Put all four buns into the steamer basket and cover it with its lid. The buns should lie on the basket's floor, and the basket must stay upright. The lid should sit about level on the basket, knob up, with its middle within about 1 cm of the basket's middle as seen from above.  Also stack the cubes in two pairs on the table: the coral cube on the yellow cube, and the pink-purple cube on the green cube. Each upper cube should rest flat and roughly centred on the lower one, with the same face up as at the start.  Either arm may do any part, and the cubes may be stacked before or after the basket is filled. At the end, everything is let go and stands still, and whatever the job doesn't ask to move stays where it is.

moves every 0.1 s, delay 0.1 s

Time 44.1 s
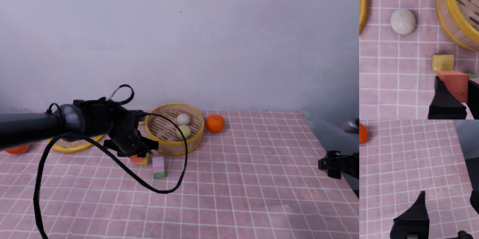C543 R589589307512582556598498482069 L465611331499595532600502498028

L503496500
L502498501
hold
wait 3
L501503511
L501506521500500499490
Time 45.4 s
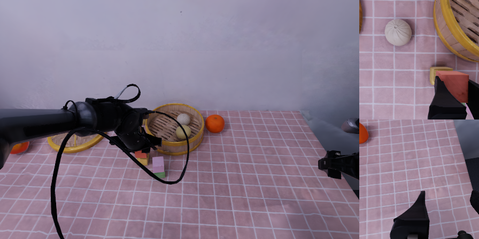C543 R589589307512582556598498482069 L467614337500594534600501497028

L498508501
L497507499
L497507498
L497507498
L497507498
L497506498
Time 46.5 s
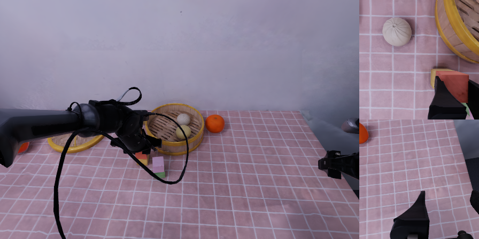C543 R589589307512582556598498482069 L466616338501594533600500498028

hold
L500499500500500500524
L500499501500500500524
L500485501500500500519
L500471500
L497460504
L494454508
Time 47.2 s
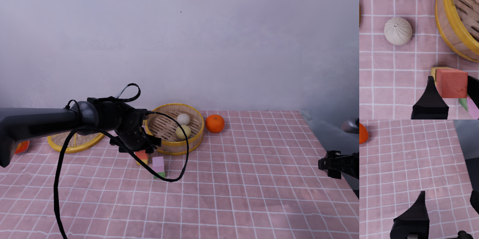C543 R589589307512582556598498482069 L466615337500595532600501498050

L477463521501502500519
L463473531500505500519
L452487539499508500517
L450500542498509501508
L462513532498508501500
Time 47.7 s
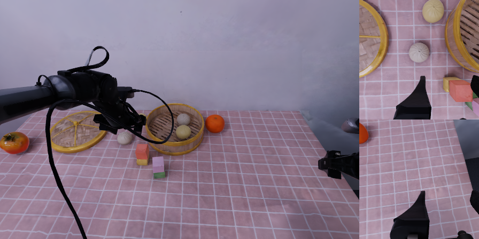C543 R589589307512582556598498482069 L453602349502595532600500493074

L475520523499506500500
L490514512500504500500
L499504508
L502496506
L502495505
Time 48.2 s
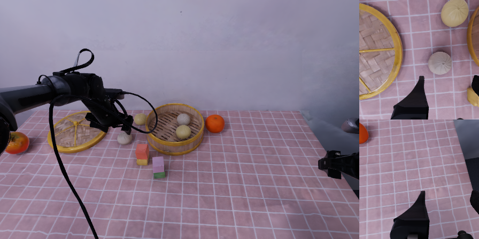C543 R589589307512582556598498482069 L444609355503596529599501487076

L502495505
L502495505
L502495504
L501497503
L501498501
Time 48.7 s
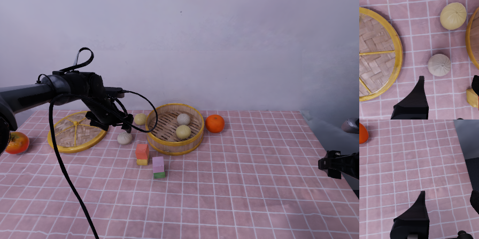C543 R589589307512582556598498482069 L444608356503595530599501487076

hold
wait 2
L502514504
L503528508
L504539510
L504544509
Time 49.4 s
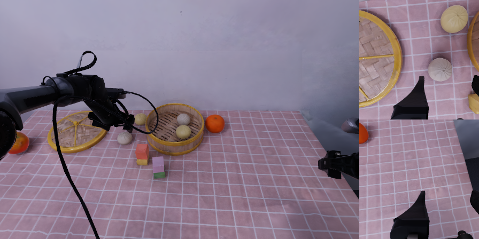C543 R589589307512582556598498482069 L445612358504595532599501487076

L503538505
L502530502
L501519499
L501511497
L501507496
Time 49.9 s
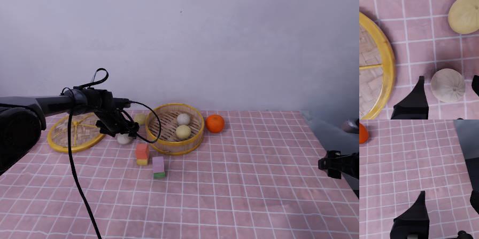C543 R589589307512582556598498482069 L446623362504595532599500487076

L501506495
L500506495
L500506495
L500505495
L500504497
L500502498
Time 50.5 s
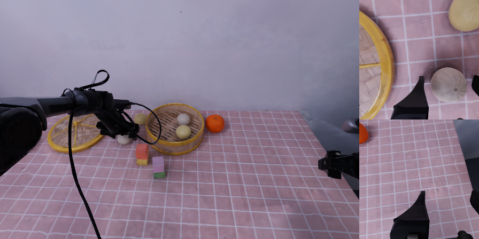C543 R589589307512582556598498482069 L446624361504595531599500487076

hold
hold
hold
hold
L500499501500500500460
L500499501500500500460
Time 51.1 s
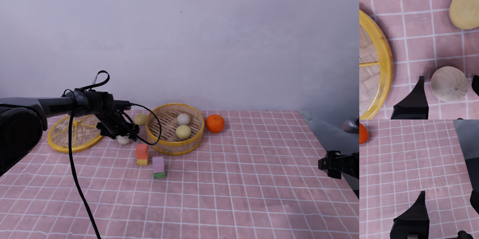C543 R589589307512582556598498482069 L446625361504595530599500487076

L500498501500500500460
L500498501500500500460
L500485501501500500460
L500472501501500500460
L504456500500503500460
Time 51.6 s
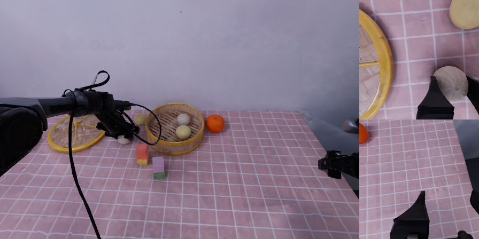C543 R589589307512582556598498482069 L446624360504595530599500487043

L509442502501507500490
L519441503502512500490
L528446502502516499490
L540460500501518499490
L547470500501519500490
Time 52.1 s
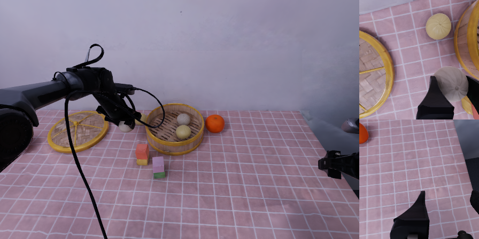C543 R589589307512582556598498482069 L452607361508595529597500474043

L557482500501520500490
L564493500500522500490
L561506500499521500490
L556513501500520500490
L538522502500513500490
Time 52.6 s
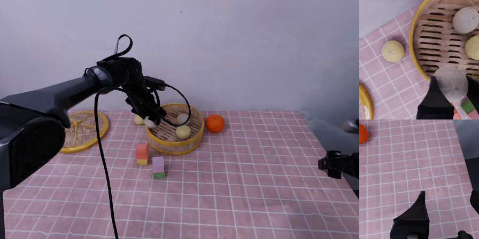C543 R589589307512582556598498482069 L476604361516595526585500447043

L525527503501507500490
L512525505
L505522506
L502517505
L501513504
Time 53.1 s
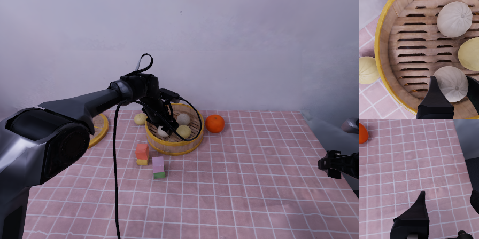C543 R589589307512582556598498482069 L484616361518596524580500439043

L501506503
L501501502
L501498502
L501498502
L501498501
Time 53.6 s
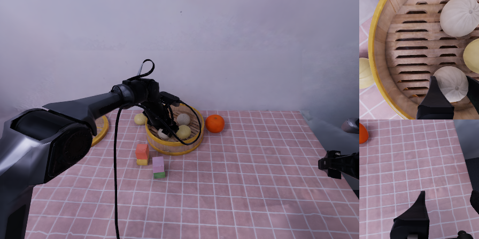C543 R589589307512582556598498482069 L484618362518595524580501439043

hold
hold
hold
L500499500500500500519
L500499500500500500519
L499486500500500500516
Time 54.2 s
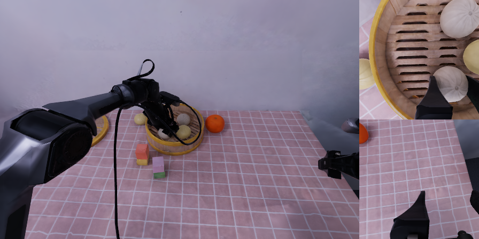C543 R589589307512582556598498482069 L484618362518595525580501440045

L499472500
L490458504502501498500
L482449508505502497500
L466455517508505494500
L452466524511506492500
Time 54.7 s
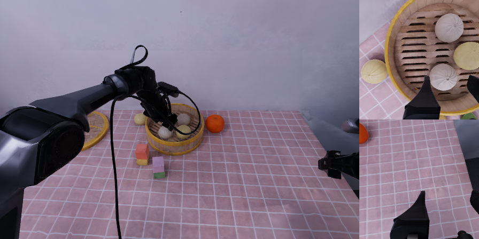C543 R589589307512582556598498482069 L484609362520595526578500438061

L439481531513508489506
L434494534514509488506
L438507532514510488500
L444517529513509488500
L461529520508507491500
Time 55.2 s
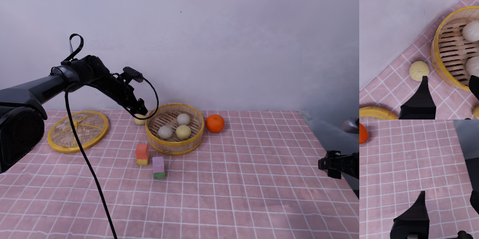C543 R589589307512582556598498482069 L458601376539583540571501429066

L475535513504505494500
L489525505501503497500
L496514501
L498505500
L498503500
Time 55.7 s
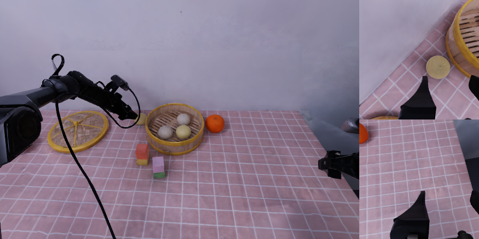C543 R589589307512582556598498482069 L450610380547578542567501425066

L498503499
L498503499
L498503499
L499503499
L499503499
L499502499
hold
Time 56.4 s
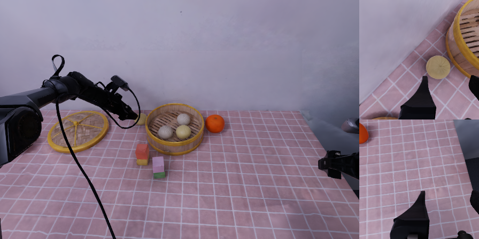C543 R589589307512582556598498482069 L450611380547578542567500425066

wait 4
L507511505
L514522511
L517529516
L520528518
L517520517
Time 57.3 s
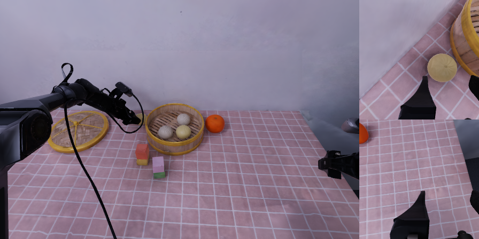C543 R589589307512582556598498482069 L452620382547579540567498426066

L514513515503499500500
L508503511503499500500
L505497508503499500500
L503493506503500500500
L503493506503500500500
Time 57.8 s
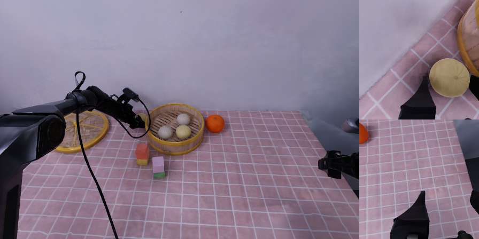C543 R589589307512582556598498482069 L455626384547579540567498426066

L503493506
L503493506
L503495505
L502497502
L501498501
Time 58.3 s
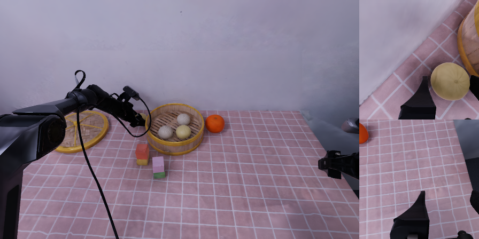C543 R589589307512582556598498482069 L456625386547578542567499426066

hold
hold
L500500500500500500460
L500500500500500500460
L500499500500500500460
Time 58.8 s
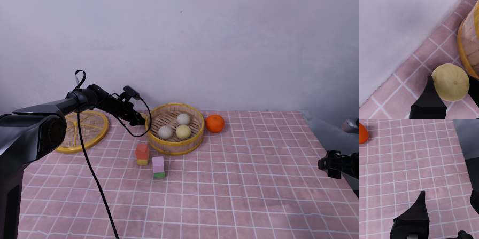C543 R589589307512582556598498482069 L456624386547578542567500426049

L500499500500500500460
L495487495500500500460
L491475491500500500460
L488460485499494501490
L487449482498487502490
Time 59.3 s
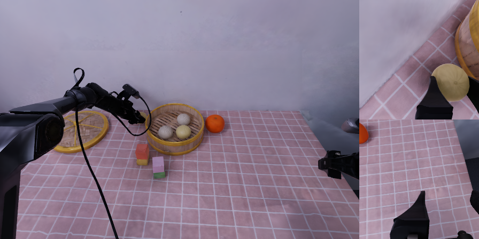C543 R589589307512582556598498482069 L456621385547577543567500426045

L496451481497480502490
L505456483496477502490
L520469487497476502490
L529480489496477502490
L532490493497478501490
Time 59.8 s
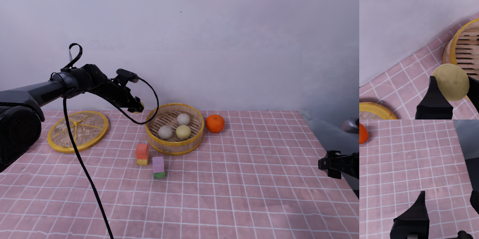C543 R589589307512582556598498482069 L458603379532580550584499446045

L532495495497478501490
L531498498498478501490
L532498500498477501490
L534505503498476501490
L535513502497475502490
